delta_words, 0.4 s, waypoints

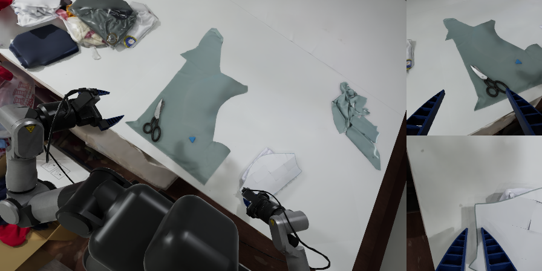R 390 965 -68, -14 96 25, 66 -10 74, 21. L -207 762 285, 68 57 46, 56 0 -83, 102. Camera 1019, 17 96 23, 98 -18 0

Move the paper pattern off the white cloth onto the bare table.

R left 2 down 3 away 1 tipaway 0 close 21
